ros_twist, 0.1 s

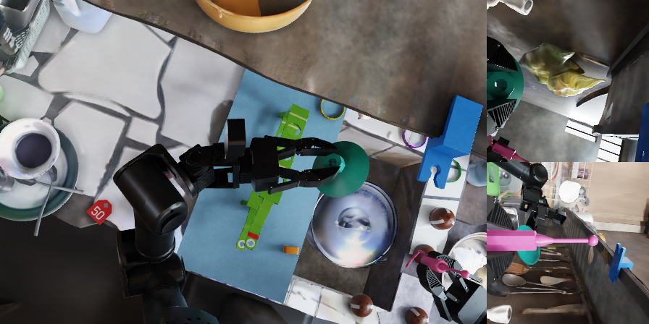R 293 -145 580, 36 88 30, 92 -40 6, 22. L 398 102 622, 38 -92 9, -89 -33 32, 33. Camera 217 299 1380, 16 -7 -98, 33 -94 12

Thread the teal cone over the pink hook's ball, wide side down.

right_twist: {linear: {x: 0.000, y: 0.000, z: 0.000}, angular: {x: 0.00, y: 0.00, z: 0.00}}
right_gripper: {position: 0.000}
left_twist: {linear: {x: -0.064, y: -0.223, z: 0.207}, angular: {x: 0.02, y: -0.34, z: -0.62}}
left_gripper: {position: 0.000}
